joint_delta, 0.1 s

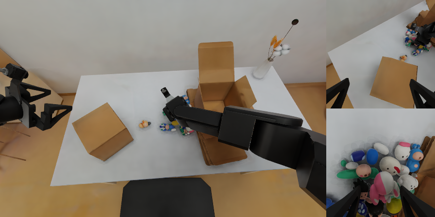R joints -38 9 83 -65 -36 -36 58, 565 -42 49, 40 -11 -91, 47 -83 30, 62. L joints -23 -71 2 115 62 -10 -28, 452 336 314, 63 -43 -64, -57 -82 0, 99. Torso joints 14. Base. Camera 220 24 671, 50 0 -87, 0 -100 0

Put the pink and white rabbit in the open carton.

R500488491520494513478499 B500500500
